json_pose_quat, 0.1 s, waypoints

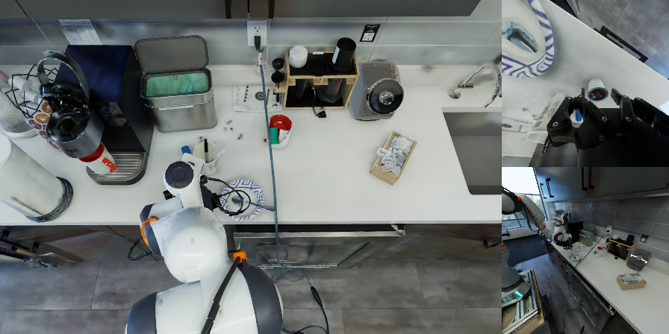R 558 182 44, 27 14 -95, -46 89 0, 66. Camera 143 -49 1061, 45 2 -89, 3 -100 0
{"arm": {"position": [0.558, 0.182, 0.044], "rotation": [0.151, -0.233, 0.960, 0.034], "gripper": 0.066}}

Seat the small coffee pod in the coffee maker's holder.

{"arm": {"position": [0.562, 0.185, 0.041], "rotation": [0.150, -0.230, 0.961, 0.039]}}
